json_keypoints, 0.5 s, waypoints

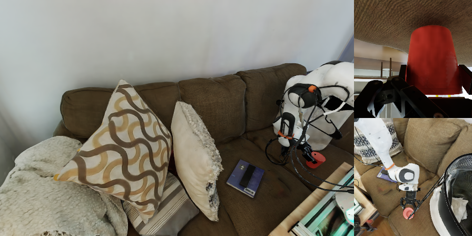R 238 -426 99, -71 -43 -56, 50 -86 1, 72. Camera 85 724 881, 68 -45 -58, -52 -85 6
{"arm": {"points": [323.4, -374.5, 165.7, 214.8, -386.1, 98.2, 260.9, -465.1, 99.6]}}

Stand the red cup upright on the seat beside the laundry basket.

{"arm": {"points": [322.2, -379.0, 157.0, 208.9, -387.8, 90.5, 266.2, -479.6, 93.2]}}
